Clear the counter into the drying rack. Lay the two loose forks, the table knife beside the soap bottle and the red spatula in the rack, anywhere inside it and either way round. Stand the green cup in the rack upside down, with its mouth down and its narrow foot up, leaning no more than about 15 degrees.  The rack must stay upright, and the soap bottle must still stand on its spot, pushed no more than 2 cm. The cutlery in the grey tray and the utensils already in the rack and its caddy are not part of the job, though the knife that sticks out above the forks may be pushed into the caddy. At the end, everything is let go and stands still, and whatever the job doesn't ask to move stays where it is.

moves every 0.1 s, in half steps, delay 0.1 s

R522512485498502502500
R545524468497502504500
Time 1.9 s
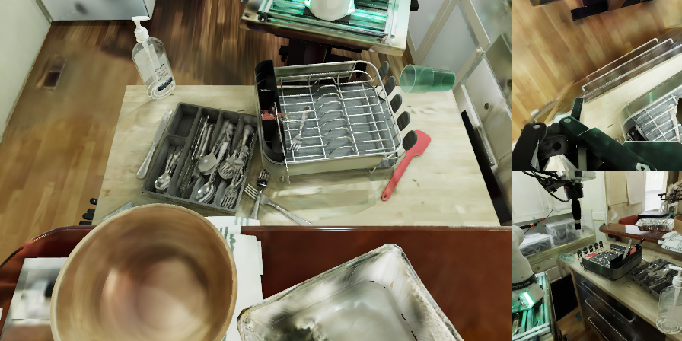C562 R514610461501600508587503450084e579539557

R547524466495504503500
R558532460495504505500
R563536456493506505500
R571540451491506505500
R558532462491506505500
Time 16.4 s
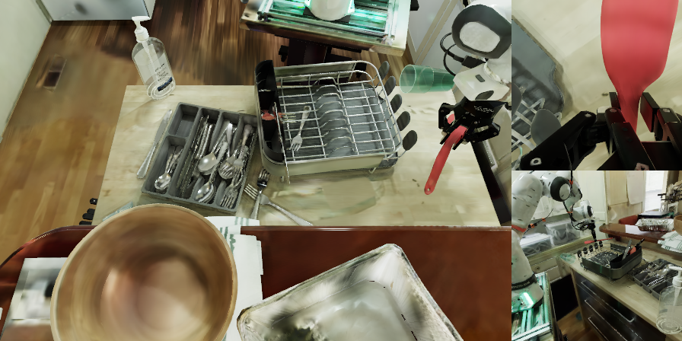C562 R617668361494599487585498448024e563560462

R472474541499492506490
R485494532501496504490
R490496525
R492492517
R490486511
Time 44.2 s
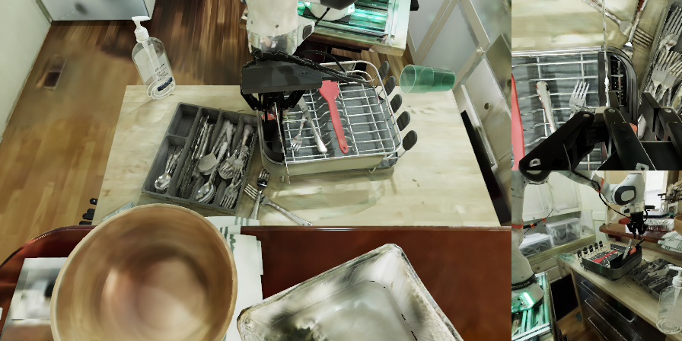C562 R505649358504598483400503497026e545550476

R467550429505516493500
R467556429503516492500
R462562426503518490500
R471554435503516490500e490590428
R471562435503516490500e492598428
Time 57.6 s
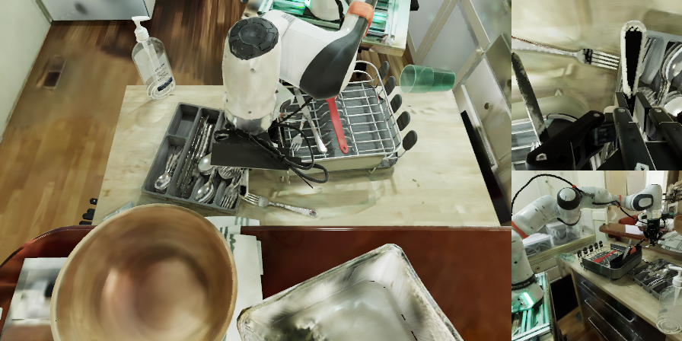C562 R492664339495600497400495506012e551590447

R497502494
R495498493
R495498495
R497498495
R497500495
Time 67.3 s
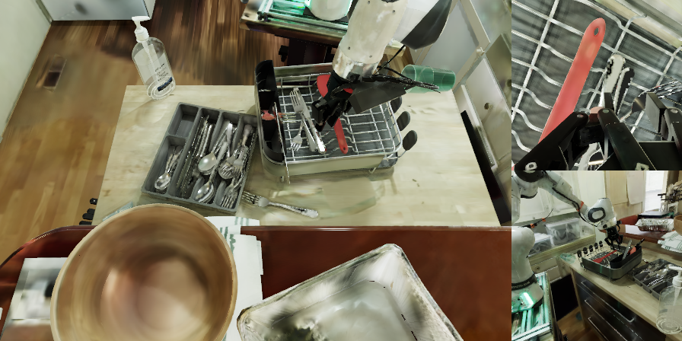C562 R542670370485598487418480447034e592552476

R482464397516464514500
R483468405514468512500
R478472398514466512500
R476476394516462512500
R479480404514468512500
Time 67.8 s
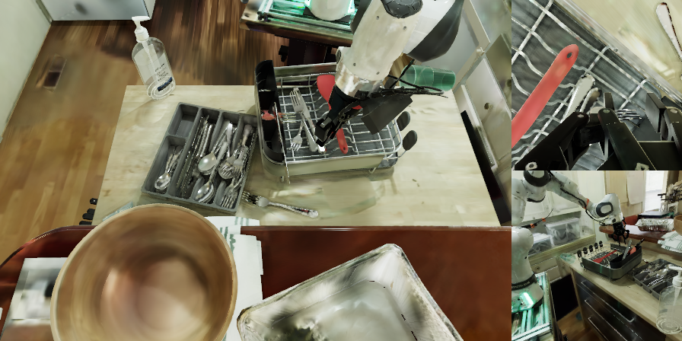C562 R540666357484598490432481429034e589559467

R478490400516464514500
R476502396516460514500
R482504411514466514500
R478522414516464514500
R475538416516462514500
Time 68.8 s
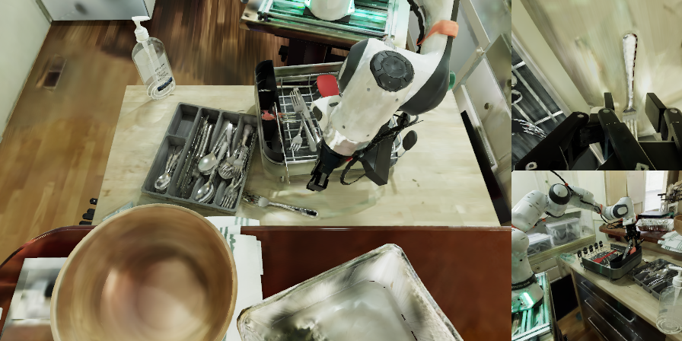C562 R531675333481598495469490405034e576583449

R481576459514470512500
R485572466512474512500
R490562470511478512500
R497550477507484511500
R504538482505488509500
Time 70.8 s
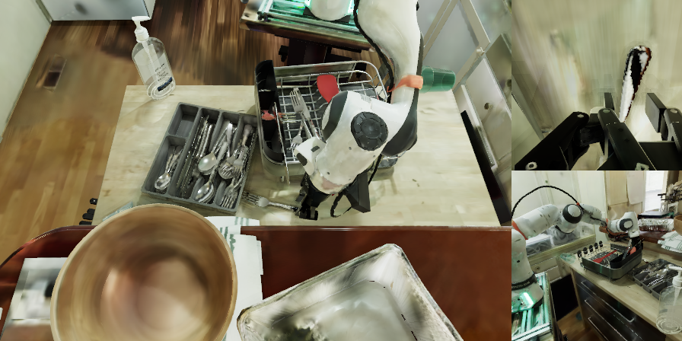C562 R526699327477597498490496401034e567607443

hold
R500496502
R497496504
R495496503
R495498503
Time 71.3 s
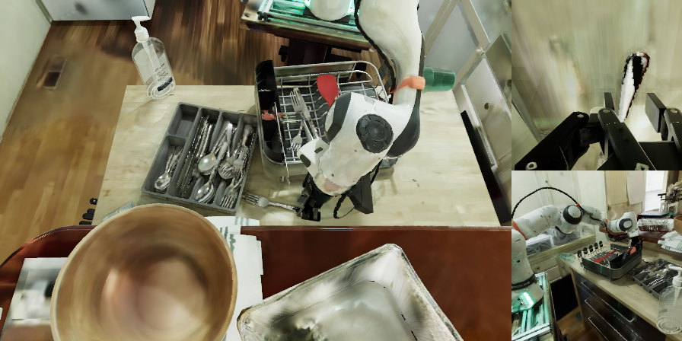C562 R527699327476597499490496401034e567608443

R495498503
hold
hold
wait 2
R504504501500504500500
R506510499
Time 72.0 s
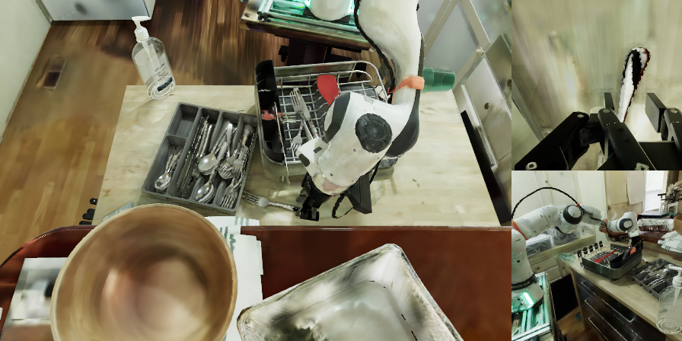C562 R526699327476597499489496401034e566608443

R506514497
R505516495500502500500
R505516493
R503516492
R501514492
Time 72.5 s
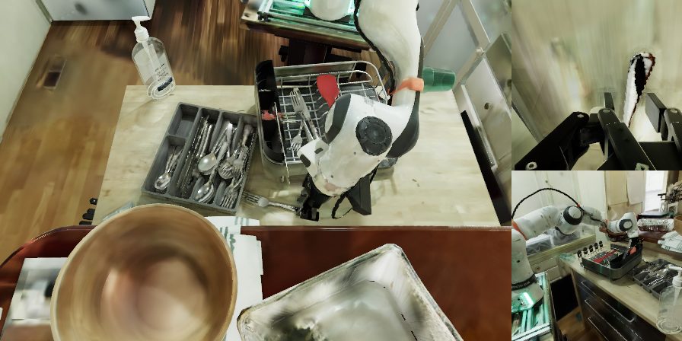C562 R527701328476597500487497401034e566609443

R499512492
R501510490
R501510490
R501510492498500500466
R501510492498500500466
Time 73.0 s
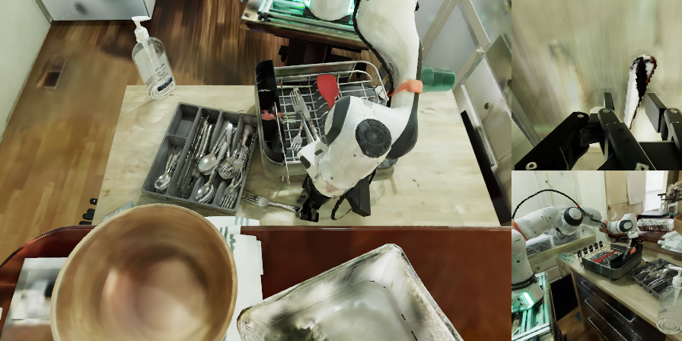C562 R527702328475597501487497401032e566610443

R501508492498500500469
R501510494498500500480
R501510494498500500483
R501510494498500500483
R501510494498500500483
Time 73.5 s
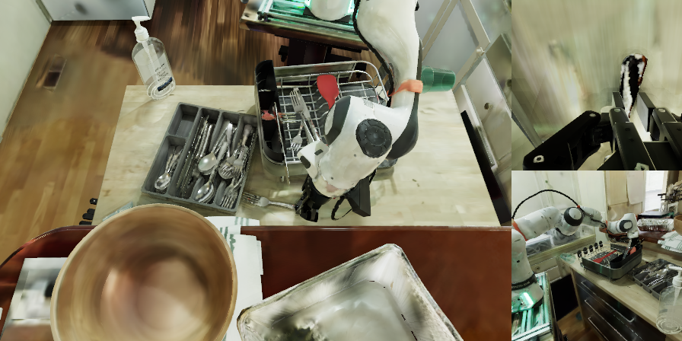C562 R527701328475597500487497401017e566611443

R501510494
R501510496
R502510498
R502510498
R508490499
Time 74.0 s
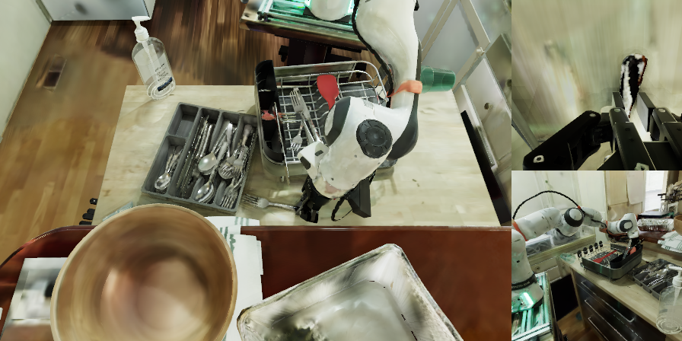C562 R526701327475597500487496401017e565611443

R514468498
R519442495496498499490
R525416491494498499490
R522386485488500498490
R514366486486502498490
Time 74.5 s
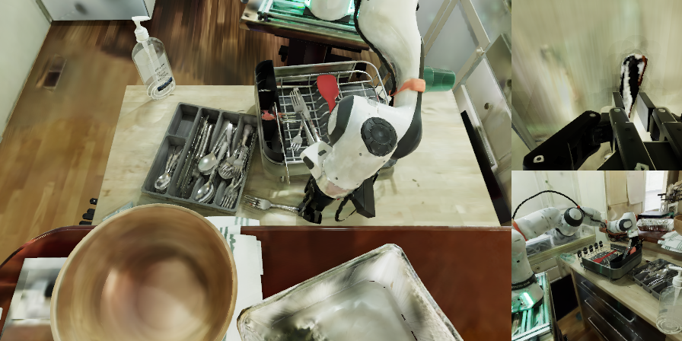C562 R528698324475597497488494401017e566610443

R504354484482504500490
R498350486480506499490
R496350483480510497490
R498354484482512498490
R501392494488510496490
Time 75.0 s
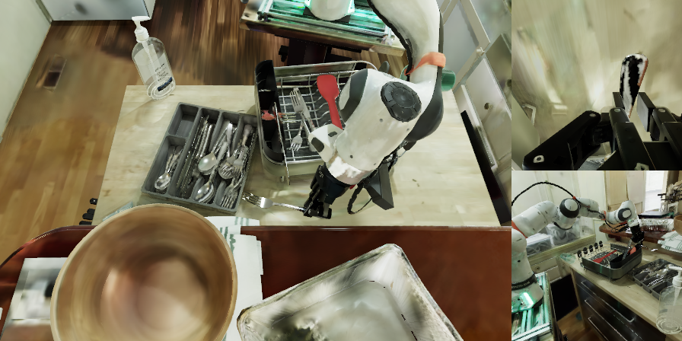C562 R528673316472595484486480403017e569599444

R503430505494506497490
R506460513
R506476517
R506476517
R506476517
R506480517
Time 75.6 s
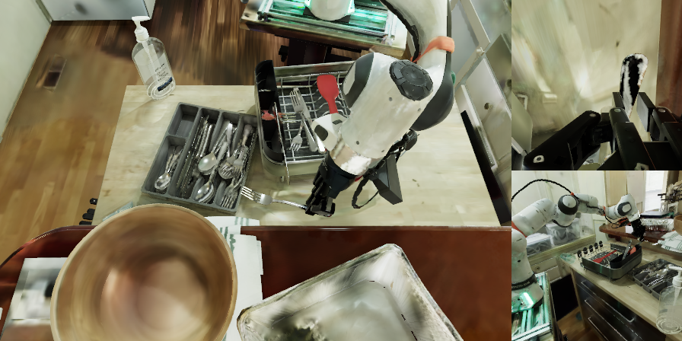C562 R528667314472594481484476404017e569595444

R503486519503504496490
R497498522505504497490
R491510519505504497490
R490516515
R493514507
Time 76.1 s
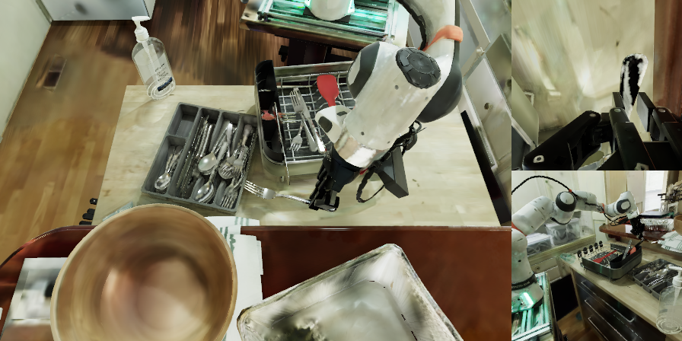C562 R528664316473595483482477404017e571592445

R498508500
R503500494
R503498492
R503498492
R501498492
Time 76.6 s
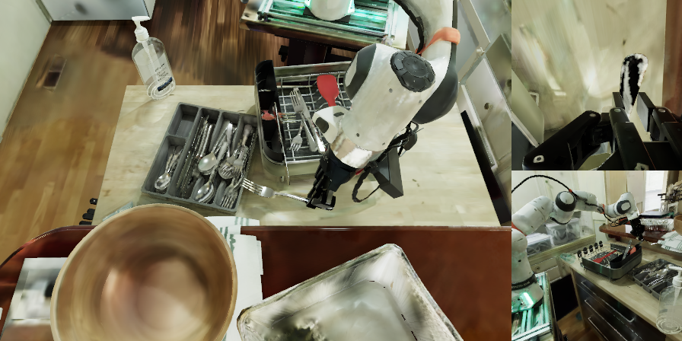C562 R528665317473595484482478404017e571591445

R499498494
R497498494
R499498494
R499498494
R499498494
R499500496
R496500497
R496502497
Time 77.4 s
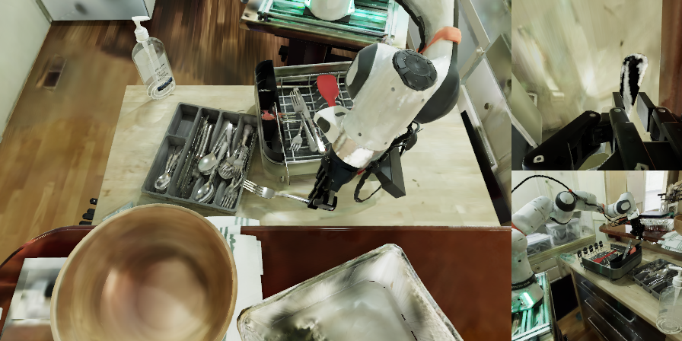C562 R529664317473595483482478404017e571591445

R496502497
hold
R500504498
R502506498
R502506498
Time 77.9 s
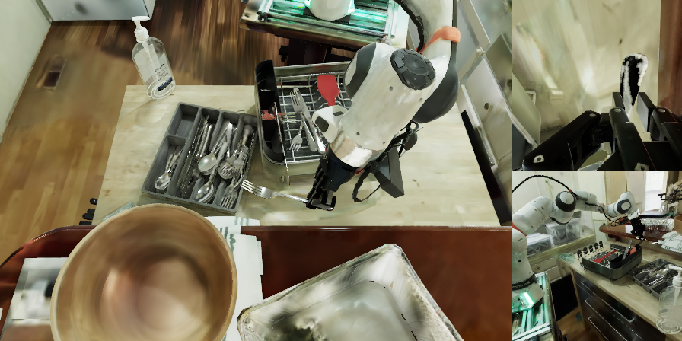C562 R528664317473595483482477404017e570591445

R502504498
hold
hold
hold
hold
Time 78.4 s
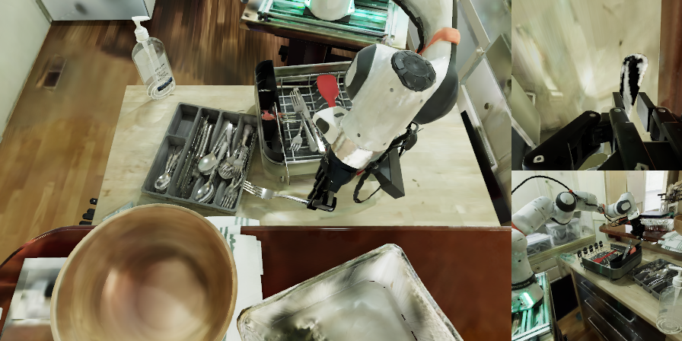C562 R528664316473595482483477404017e570592445

hold
hold
R493482491
R487462480498500502490
R488432486497506504490
R492410499497514506490
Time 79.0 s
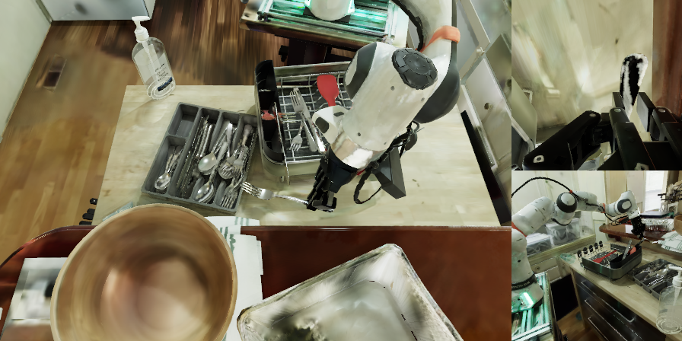C562 R527660314473595482483477404017e569592445

R510416530499524506490
R522426558503530506490
R533438583507536507490
R527458579507528505490
R527468593510530503490
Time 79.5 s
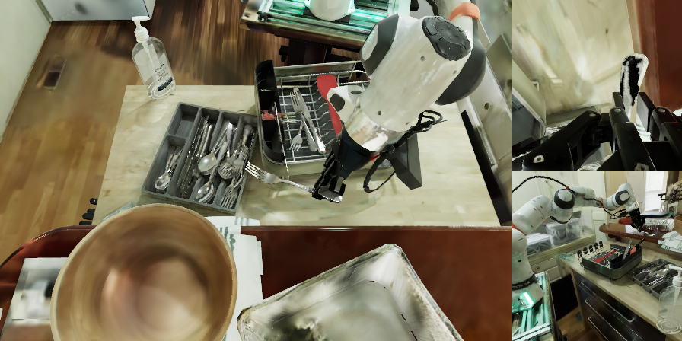C562 R531648318469594484471475408017e572587447

R526476607510534503490
R528478621512540504490
R524482604510532501490
R527484609508532501490
R526486615508536501490
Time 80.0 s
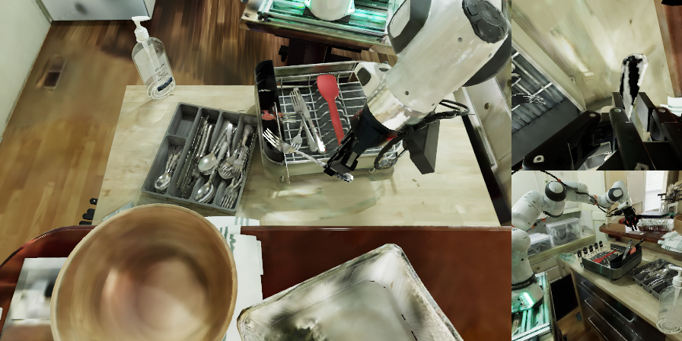C562 R536645328465593492457477413017e582579452

R527488625508540503490
R526502631506542501490
R524516633506542501490e545418571
R520528634504542501490e539422570
R511522609504532501490
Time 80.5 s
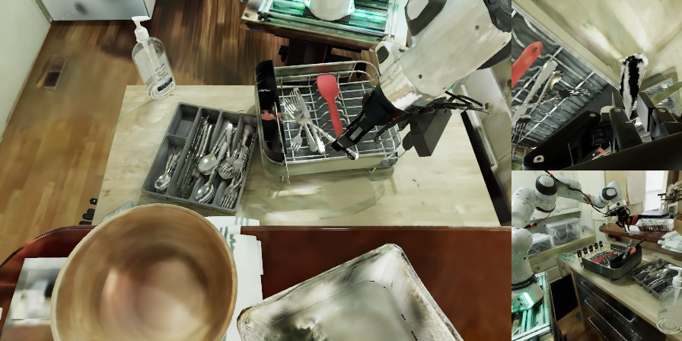C562 R542646345463593504437478425017e591570459

R504532600500528498490
R497544593498528498490
R493556596496532497490
R494548584496526499490
R495552582496526497490
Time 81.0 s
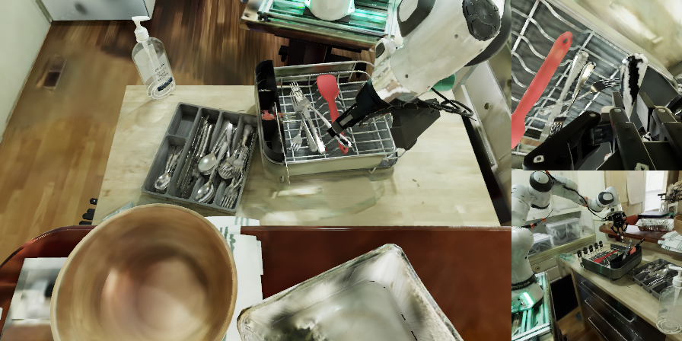C562 R542654357464593511427479435017e594566463

R495556582497528495490
R492564584495530495490
R492552572495526495490
R490556569495524495490
R491560567495524495490
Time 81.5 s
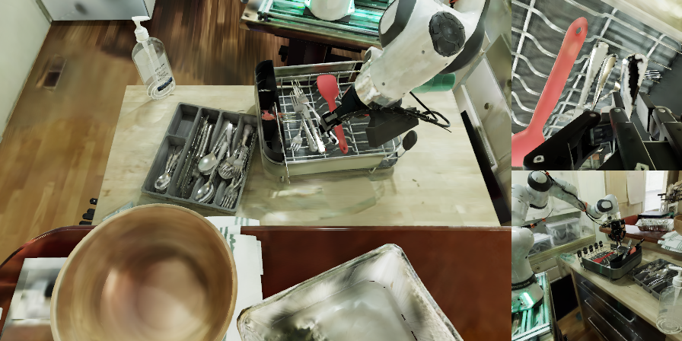C562 R540667368467593516417480448017e597565465

R491564565494524497490
R492558559496522497490
R494554546496516499490
R496548532496512499490
R495544523496508499490
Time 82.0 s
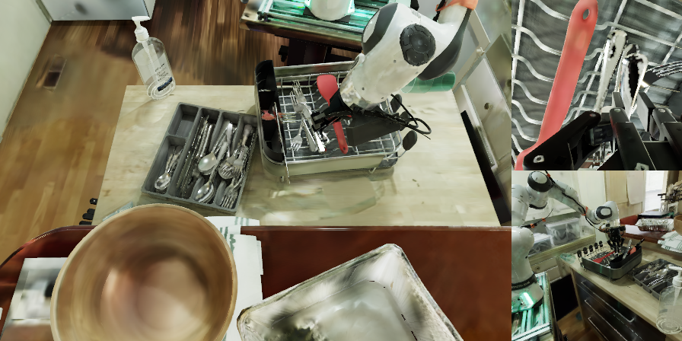C562 R539677375471594519412481457017e597566465

R493538519496508499490
R492532515496506501490
R492528515496506501490
R492526513498506500490
R494524515498506500490e490494499
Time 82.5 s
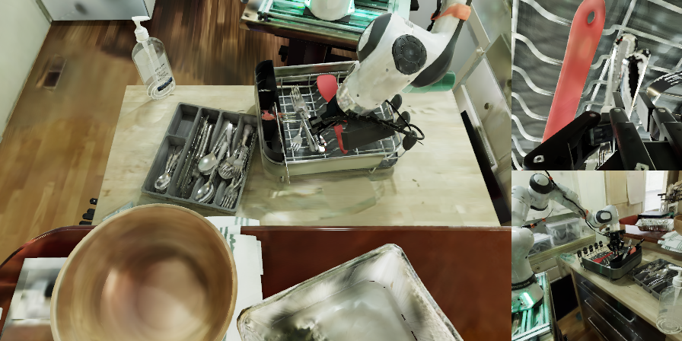C562 R538682376471594519411481458017e598568464

R492524513498506500490
R492518511496506499490
R492510511498504502514
R492504511498504502513
R494502511498504502513
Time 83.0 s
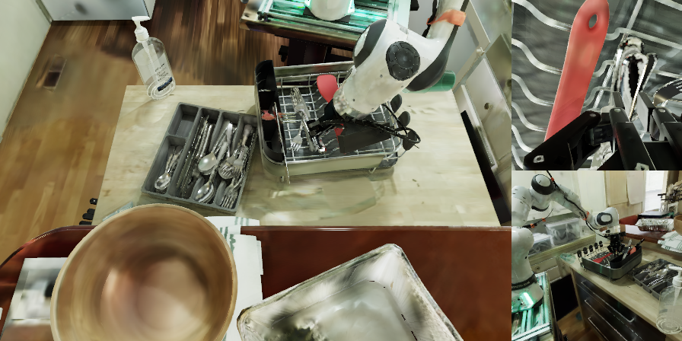C562 R538686376472594519411482459025e597569463

R494502511498504502505
R494502511
R494502511
R496500512
R499498510
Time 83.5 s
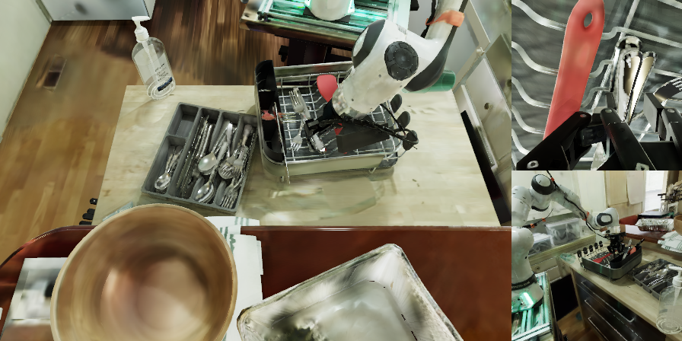C562 R537686377471594519410481461030e597569463

R503496506
R505494507
R505494505
R504494503
R504496501
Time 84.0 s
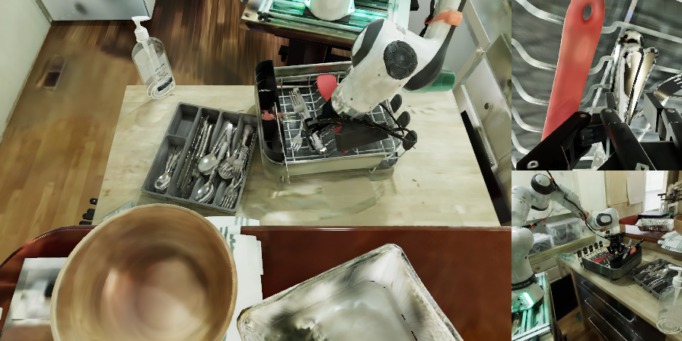C562 R537686378471594519410480461030e597568463

R502496500
hold
hold
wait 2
R504474503500498500500
R507444507
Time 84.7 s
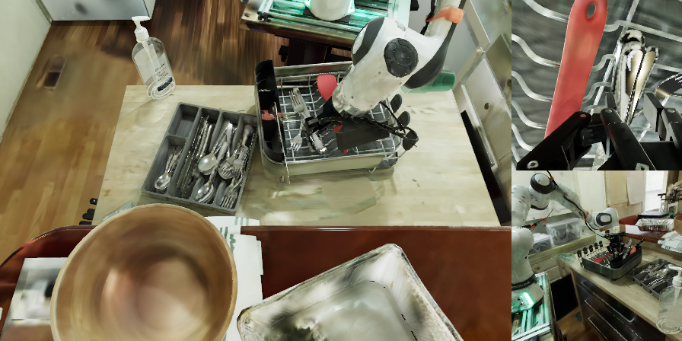C562 R537685378472594519410481461030e597566465

R533420523502488498500
R559404541503480496500
R579412553505474493514
R588428563507472491514
R584442564508470489512
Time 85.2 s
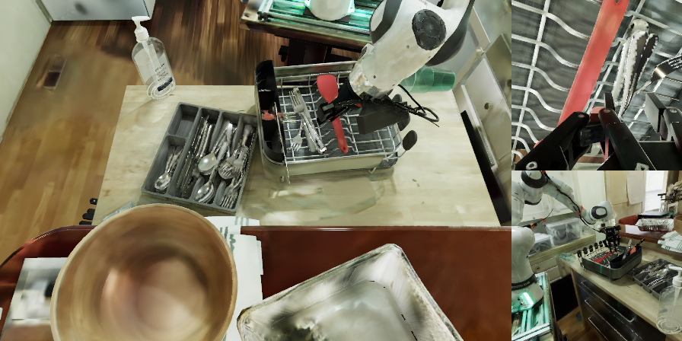C562 R547671381469594515415480451042e598558474

R557460552507476491500
R554464550507476491522
R554464548507474493521
R564460547507472493518
R555464538505476493509
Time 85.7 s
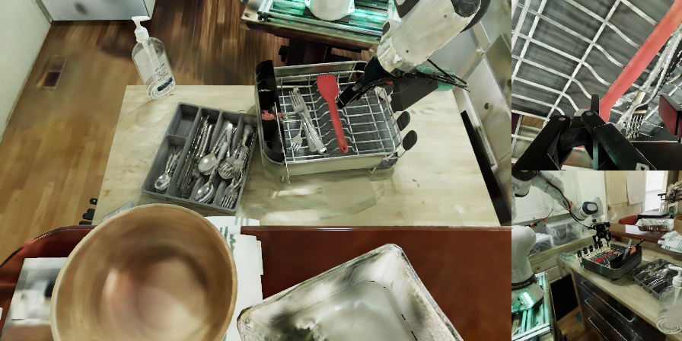C562 R559666389470594514423484438061e597549485

R559466539505476493519e464456554
R561468541505476493518
R566466546505474493516
R555470538503480494506
R559474539503480494500
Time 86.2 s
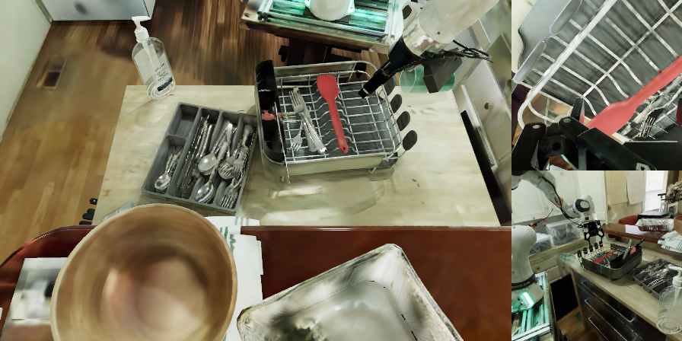C562 R572662396470595511435488425084e593542494

R561478541503480494500
R567480542503478496500
R552482533503482496500
R556486534503482496500
R556492532503482496500
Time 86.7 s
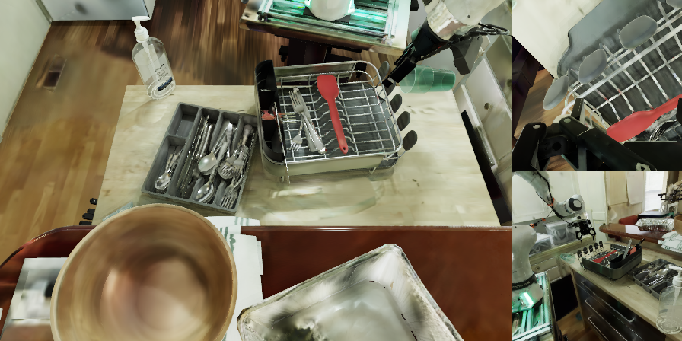C562 R587660405470595508449491415084e587537501

R564496535502480498500
R551496527500484498500
R555502526500482500500
R559508526500480500500
R567512527500478500500
